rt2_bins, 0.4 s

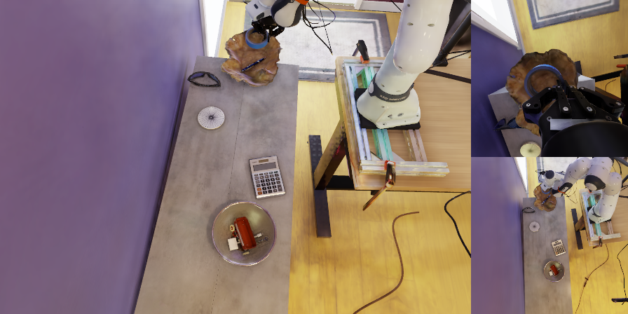R 396 -315 102, -4 -15 -99, -97 23 0, 12. Camera 502 736 1058, 1 -46 -89, -100 -3 1

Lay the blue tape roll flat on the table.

0 144 168 132 130 126 105 255
